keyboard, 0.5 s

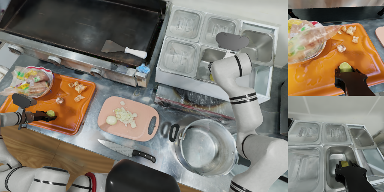R 332 612 374, 32 81 50, 92 -13 -37, 39. L -532 872 218, 14 94 31, 90 0 -43, 49. Camera 901, 0 93 36, 100 0 0

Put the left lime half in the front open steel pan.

R> a15 r16 s13 i1 q2 j2 L> x6
